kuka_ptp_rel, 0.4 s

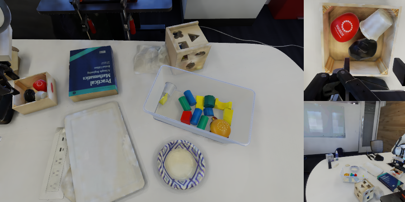R joints -11 47 -14 -107 22 152 27, 557 -274 118, 0 1 -100, 93 36 1, 64. Camera 868 215 598, -45 -2 -89, 0 100 -2

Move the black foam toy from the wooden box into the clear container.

PTP_REL {A1 -0.24, A2 0.72, A3 0.23, A4 0.58, A5 -0.05, A6 -0.11, A7 -0.13}
GRIP(64.8)
